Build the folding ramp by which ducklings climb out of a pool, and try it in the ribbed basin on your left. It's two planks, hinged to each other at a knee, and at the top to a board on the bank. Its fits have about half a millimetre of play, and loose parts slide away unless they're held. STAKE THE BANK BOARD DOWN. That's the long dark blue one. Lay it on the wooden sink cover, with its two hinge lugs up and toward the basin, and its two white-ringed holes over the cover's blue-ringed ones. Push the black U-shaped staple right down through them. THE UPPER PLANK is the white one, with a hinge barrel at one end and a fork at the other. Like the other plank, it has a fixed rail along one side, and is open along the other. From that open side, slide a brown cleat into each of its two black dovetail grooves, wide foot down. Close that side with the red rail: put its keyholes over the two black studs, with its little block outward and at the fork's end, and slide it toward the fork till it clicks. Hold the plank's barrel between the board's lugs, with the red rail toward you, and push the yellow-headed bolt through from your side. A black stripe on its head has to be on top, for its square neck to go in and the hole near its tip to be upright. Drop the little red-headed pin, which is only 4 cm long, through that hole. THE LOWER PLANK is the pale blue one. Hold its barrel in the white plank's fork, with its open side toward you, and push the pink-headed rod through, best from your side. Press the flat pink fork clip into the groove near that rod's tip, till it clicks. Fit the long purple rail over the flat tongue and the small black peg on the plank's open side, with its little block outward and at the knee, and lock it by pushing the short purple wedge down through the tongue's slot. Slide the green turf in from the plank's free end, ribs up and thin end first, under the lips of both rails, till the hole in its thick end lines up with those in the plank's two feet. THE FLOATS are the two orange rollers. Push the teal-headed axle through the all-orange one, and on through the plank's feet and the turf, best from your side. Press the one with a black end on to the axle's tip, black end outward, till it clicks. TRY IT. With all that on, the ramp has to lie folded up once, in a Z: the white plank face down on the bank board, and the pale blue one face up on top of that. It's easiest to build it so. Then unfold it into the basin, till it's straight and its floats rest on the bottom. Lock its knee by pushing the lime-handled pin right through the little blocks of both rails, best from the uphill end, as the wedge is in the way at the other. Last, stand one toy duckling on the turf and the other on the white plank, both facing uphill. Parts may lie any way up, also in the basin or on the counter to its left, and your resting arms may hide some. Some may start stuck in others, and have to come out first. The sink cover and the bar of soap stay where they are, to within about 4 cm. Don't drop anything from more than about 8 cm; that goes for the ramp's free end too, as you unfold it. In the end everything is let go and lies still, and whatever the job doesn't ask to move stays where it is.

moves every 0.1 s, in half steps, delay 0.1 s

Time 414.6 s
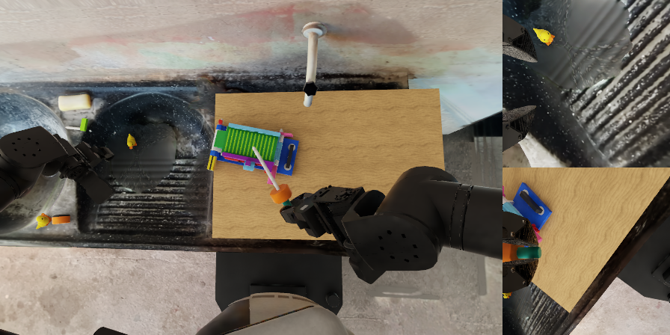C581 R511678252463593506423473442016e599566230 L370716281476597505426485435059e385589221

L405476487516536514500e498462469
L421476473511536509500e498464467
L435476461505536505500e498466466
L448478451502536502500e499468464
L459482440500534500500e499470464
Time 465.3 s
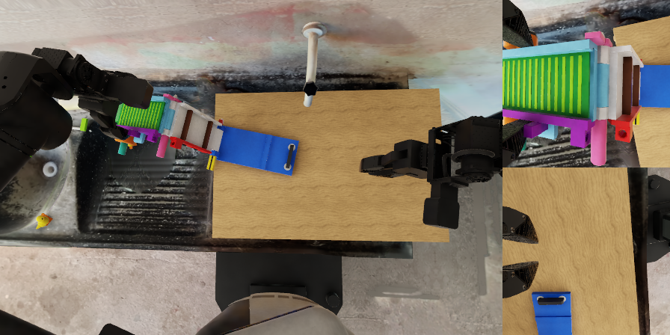C581 R556685272459591495410460519023e630618213 L419677307506600498478499402087e389594228

L481512508501498496490
L479514507501500496490
L479516509501500496490
L481514508501498496490
L481514508
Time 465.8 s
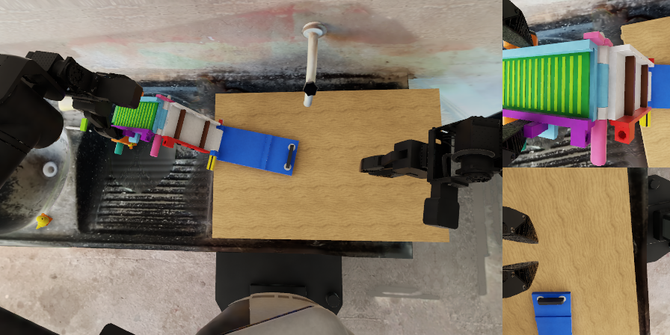C581 R556685272459591495410460519023e630618213 L414682308509600497479499402087e388596228

L483516508
L481516508500500498490
L481516508
L485514506500498498490
L487516506
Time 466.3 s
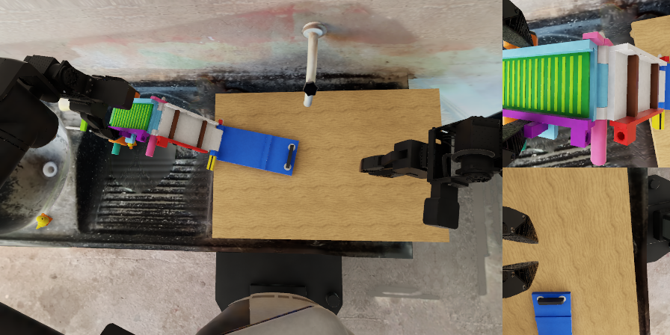C581 R556685272459591495410460519023e630618213 L409687309511599497479499402087e388599228

L485518508
L485518508
L485518508
L489514507
L489516507
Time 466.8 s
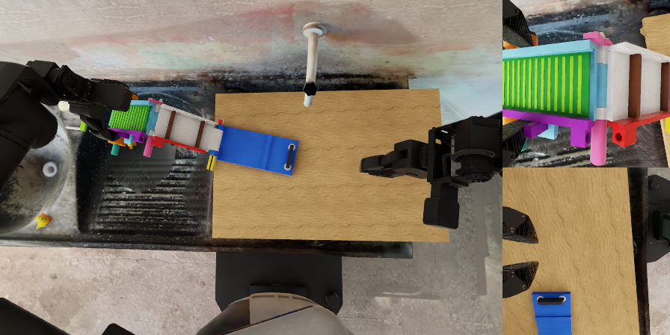C581 R556685272459591495410460519023e630618213 L405693309511599497480499402087e388602230

L489518507
L489520507
L489522507
L491518507
L491518505
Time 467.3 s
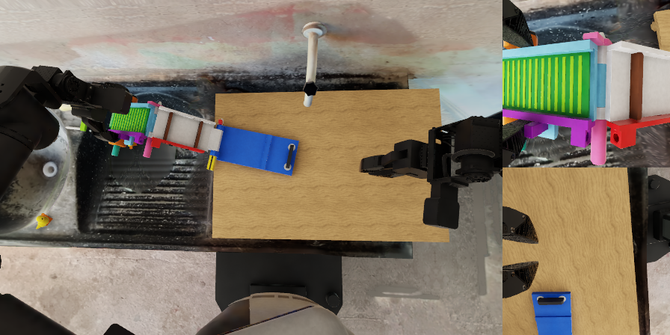C581 R556685272459591495410460519023e630618213 L402699310512599497480499402087e389605231

L493520507
L493522505
L493522505
L493518505
L495520505
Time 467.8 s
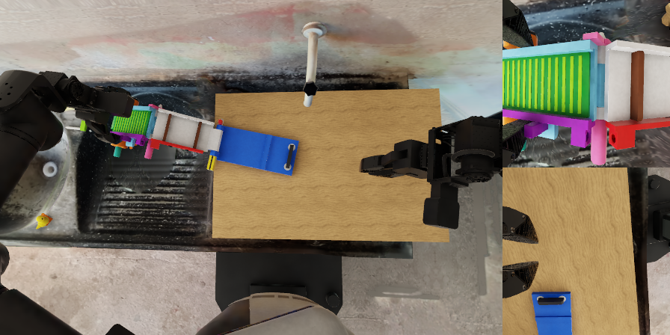C581 R556685272459591495410460519023e630618213 L400705310511599497479499402087e390607232

L497522506
L497524504
L497524504
L497520504
L499520504
